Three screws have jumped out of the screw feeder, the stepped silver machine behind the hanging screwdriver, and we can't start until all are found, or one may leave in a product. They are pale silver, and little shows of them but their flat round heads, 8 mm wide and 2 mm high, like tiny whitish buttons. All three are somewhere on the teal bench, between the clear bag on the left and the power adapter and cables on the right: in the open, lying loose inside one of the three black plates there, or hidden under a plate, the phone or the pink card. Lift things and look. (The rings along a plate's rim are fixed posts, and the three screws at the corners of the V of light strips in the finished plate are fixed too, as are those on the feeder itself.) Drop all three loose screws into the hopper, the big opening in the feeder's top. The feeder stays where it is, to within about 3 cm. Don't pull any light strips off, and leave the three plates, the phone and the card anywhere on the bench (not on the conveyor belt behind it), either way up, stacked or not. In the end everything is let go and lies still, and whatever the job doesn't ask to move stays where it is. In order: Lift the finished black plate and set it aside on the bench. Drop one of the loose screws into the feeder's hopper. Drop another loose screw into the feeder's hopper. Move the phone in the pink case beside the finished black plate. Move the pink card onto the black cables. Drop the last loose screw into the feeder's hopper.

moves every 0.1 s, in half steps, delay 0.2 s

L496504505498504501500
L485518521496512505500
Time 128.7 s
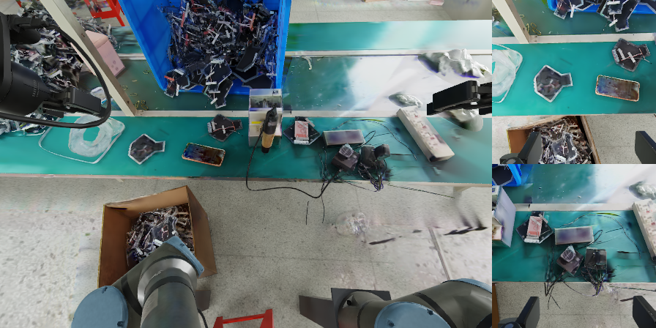C561 R595582318501588548600500499088 L413586323503589545600498497087

L469538544492526510500
L458560568488540515500
L451586587482552516500
L452610603480562520500
L456636612478570521500
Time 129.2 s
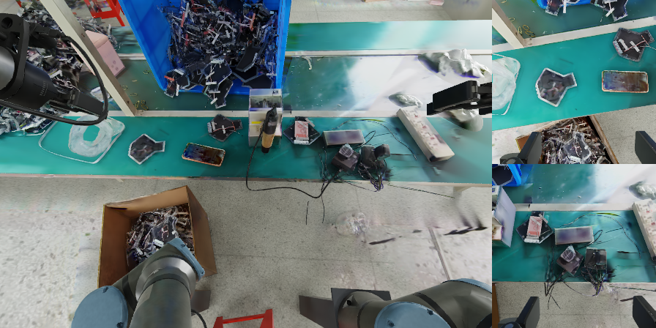C561 R595582318501588548600500499088 L408593332505592539598504479087

L465660616476576522500
L479680614475580521500
L494692604477580520500
L507696591478578517500
L516692573478572514500
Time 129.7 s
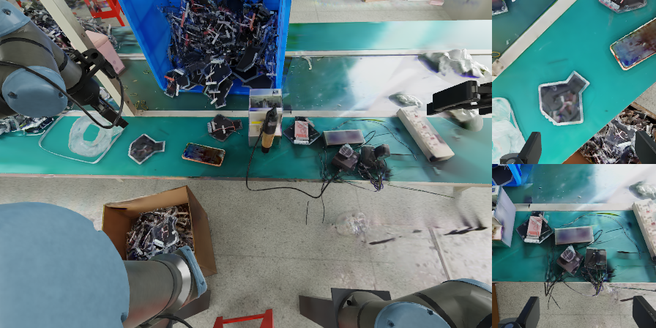C561 R595582318501588548600500499088 L400628356505598518569510428087

L523678557479566511500
L525654541484556508500
L520618527487544506500
L514574515493526504500
L506532506497512502500
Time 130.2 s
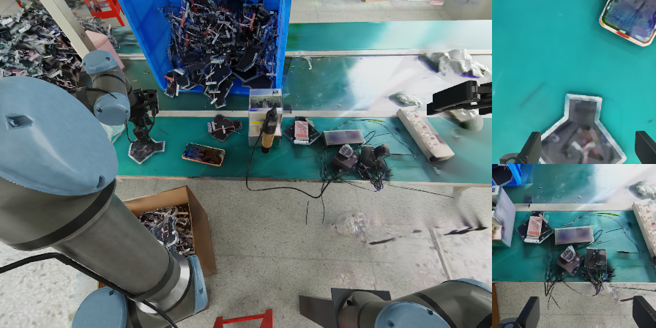C561 R595582318501588548600500499088 L404668371501600501522501403087

L502508503
hold
hold
hold
hold
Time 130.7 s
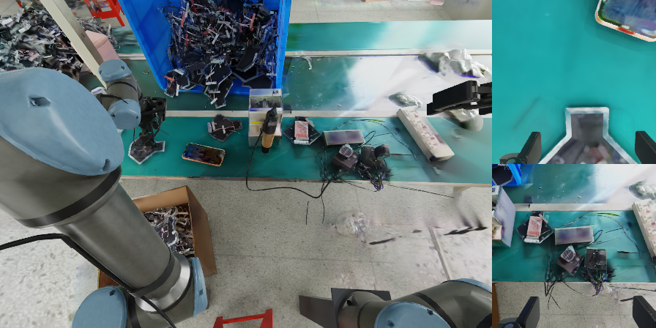C561 R595582318501588548600500499088 L405674372500600499514499401087

L502510499500500500484
L503518498500500500484
L504524495500500500485
L504526495
L502526496
L502526499
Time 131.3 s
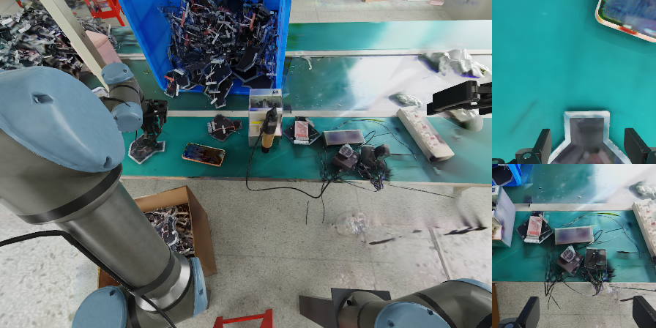C561 R595582318501588548600500499088 L405677372500600499514499401071

L500526500
L502526499
L502524499
L501520497
L499516498
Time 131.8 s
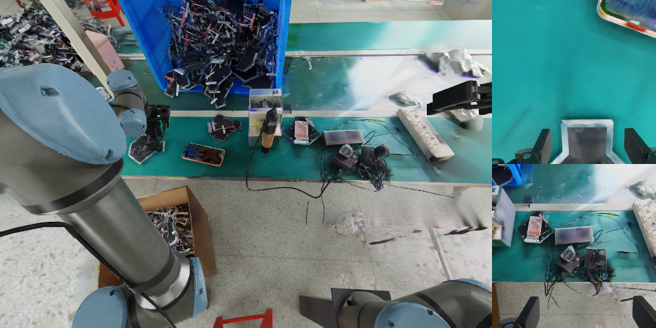C561 R595582318501588548600500499088 L406683371500600499514499401071

L499514498
L500510500
L500508500
L500504500500498500468
L499502498500498500468
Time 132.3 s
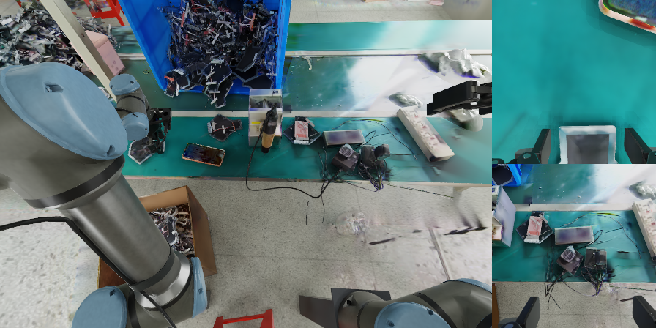C561 R595582318501588548600500499088 L406686371500600499514499401071

L499500498500500500468
L499500498500500500484
L500500500500500500485
L500498500500500500485
L500494500500500500485
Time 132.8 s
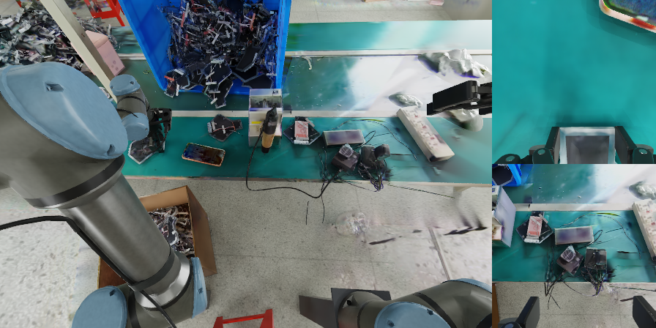C561 R595582318501588548600500499088 L406686371500600499514499401055

L500490500
L500480500
L499470503
L499474503
L499474503
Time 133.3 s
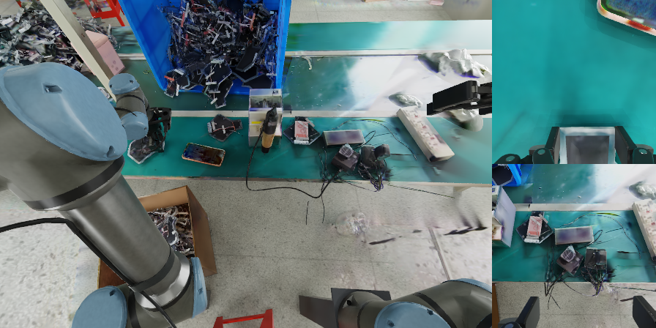C561 R595582318501588548600500499088 L406684371500600498514498401055

L498472501
L499474503
L499474503
L499472503
L499474503
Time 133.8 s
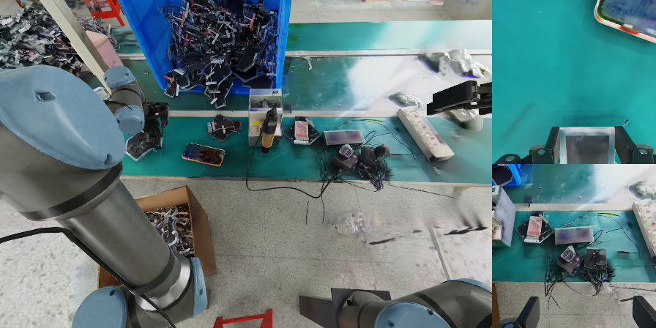C561 R595582318501588548600500499088 L406679371500600498514498401055

L499486503
hold
hold
hold
hold
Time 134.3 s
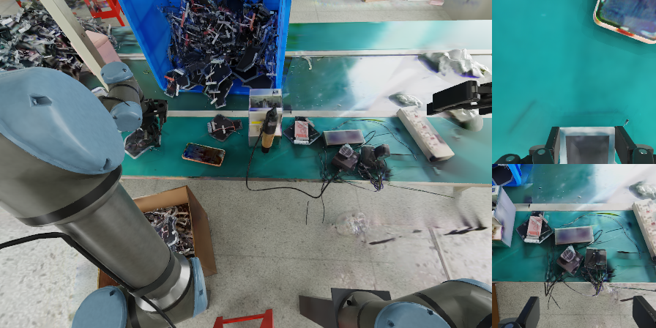C561 R595582318501588548600500499088 L406676371500600498514499401055

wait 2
L515500516
L555498559
L610500610
L652502635
L658506622
L622508581
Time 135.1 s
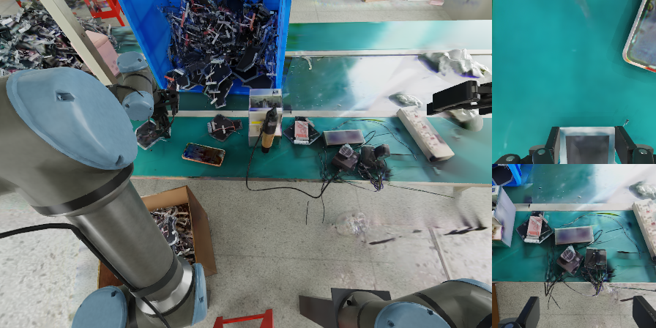C561 R595582318501588548600500499088 L418674384500600499514499401055

L559508536
L514506507
L499506498
L499506498
L499506498
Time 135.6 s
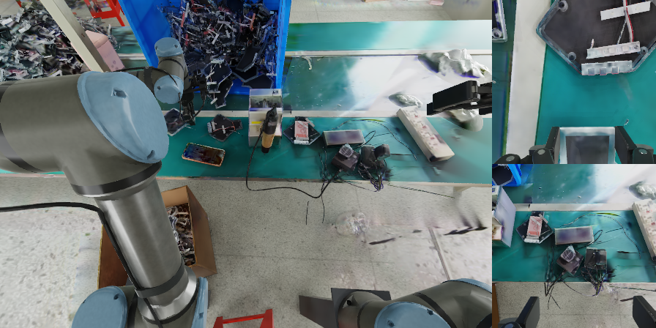C561 R595582318501588548600500499088 L437675398500600499514499401055

L499504498
hold
L500514500
L500524500
L500528500
L500524500
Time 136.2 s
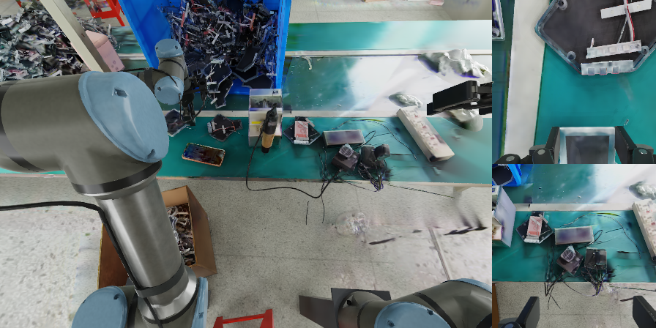C561 R595582318501588548600500499088 L437676398500600499514499401055

L500522500
L500522500
L500522500
L500522500
L500518500
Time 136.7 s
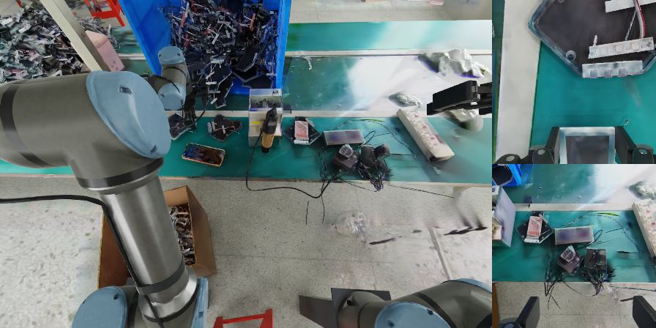C561 R595582318501588548600500499088 L437682398500600499514499401055

L500516500
L500510500
L500508500
L500504500500500500517
L500502500500500500517
